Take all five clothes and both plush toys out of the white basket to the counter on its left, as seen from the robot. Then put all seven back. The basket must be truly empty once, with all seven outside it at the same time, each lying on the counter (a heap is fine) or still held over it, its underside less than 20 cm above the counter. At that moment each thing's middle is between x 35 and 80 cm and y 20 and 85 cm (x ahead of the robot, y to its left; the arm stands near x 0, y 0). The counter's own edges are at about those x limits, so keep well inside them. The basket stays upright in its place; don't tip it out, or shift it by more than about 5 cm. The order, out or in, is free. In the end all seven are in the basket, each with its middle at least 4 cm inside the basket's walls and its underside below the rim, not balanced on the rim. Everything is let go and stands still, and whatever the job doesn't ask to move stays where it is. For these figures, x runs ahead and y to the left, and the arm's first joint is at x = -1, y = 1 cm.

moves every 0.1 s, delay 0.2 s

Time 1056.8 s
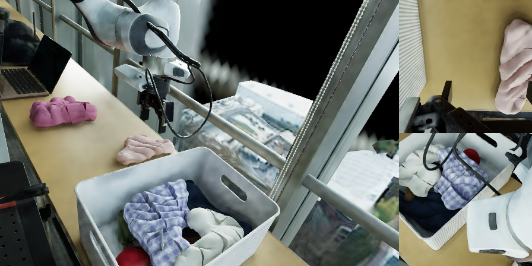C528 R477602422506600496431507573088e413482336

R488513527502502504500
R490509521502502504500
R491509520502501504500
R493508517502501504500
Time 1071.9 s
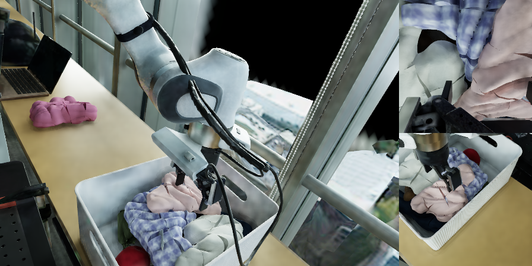C528 R514612366500600499431500573088e427480319

R497498500
R498497500
R498496500
R498496499
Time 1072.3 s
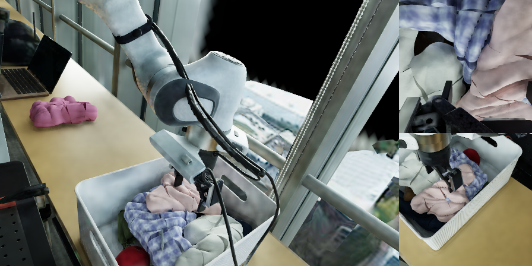C528 R513612366500600500431500573088e427480318

R499497499
hold
hold
hold
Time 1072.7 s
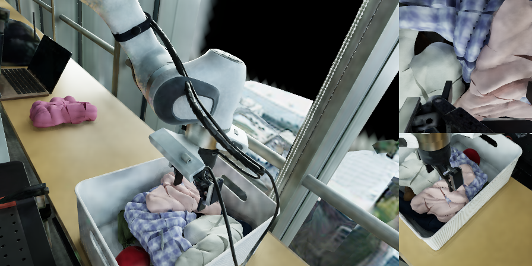C528 R513611366500600501431500573088e427479318

hold
hold
hold
hold
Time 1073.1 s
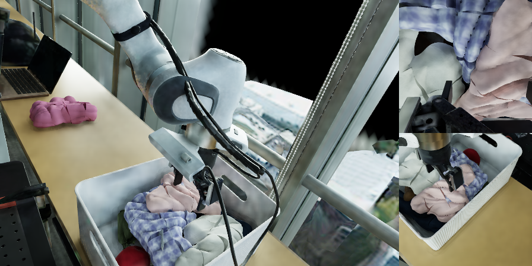C528 R513611366500600501431500573088e427479318

hold
R495478505
R490454510500501500500
R480446518500502501500
R471445525499503501500
R463461529499505501500
